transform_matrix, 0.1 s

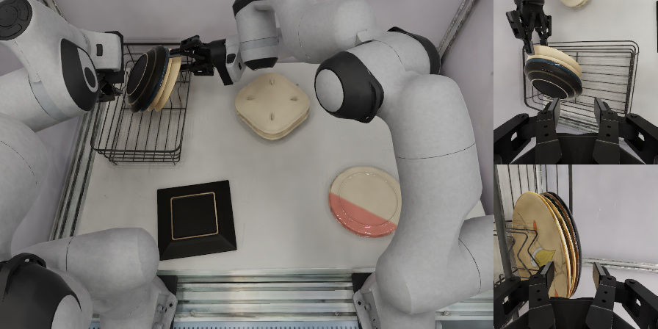R 629 228 180, 5 97 -22, 2 22 98, 48. L 423 323 336, 44 -7 -89, -90 -1 -44, 42. Camera -154 5 973, 48 3 -87, -1 -100 -4
right matrix: -0.999 0.017 0.046 0.629 0.049 0.218 0.975 0.228 0.006 0.976 -0.219 0.180; gripper: 0.048
left matrix: -0.023 -0.895 0.444 0.423 -0.998 -0.009 -0.069 0.323 0.066 -0.445 -0.893 0.336; gripper: 0.042

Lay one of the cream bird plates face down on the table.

right matrix: -0.999 0.018 0.044 0.628 0.046 0.216 0.975 0.228 0.008 0.976 -0.217 0.187
